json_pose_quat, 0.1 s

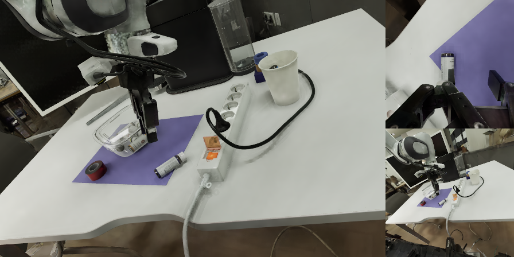R 459 -98 95, -22 22 -95, 76 65 -2, 49. Camera 35 -421 374, 76 39 -52, 21 -90 -38
{"arm": {"position": [0.459, -0.098, 0.095], "rotation": [0.146, -0.417, -0.895, -0.055], "gripper": 0.049}}

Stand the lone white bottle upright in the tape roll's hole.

{"arm": {"position": [0.462, -0.130, 0.094], "rotation": [0.195, -0.405, -0.889, -0.089], "gripper": 0.044}}
